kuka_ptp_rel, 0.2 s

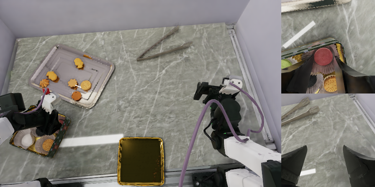R joints 3 77 12 54 13 7, 344 -317 118, 97 -16 -18, -18 -98 -8, 83. L joints 16 88 41 -28 32 47, 271 315 32, 36 -45 -82, -62 -77 15, 49. Camera 47 -30 790, 39 -1 -92, -7 -100 -2

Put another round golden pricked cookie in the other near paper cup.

L: PTP_REL {A1 -0.05, A2 -6.63, A3 -2.07, A4 0.10, A5 -0.13, A6 0.00}
L: GRIP(57.8)
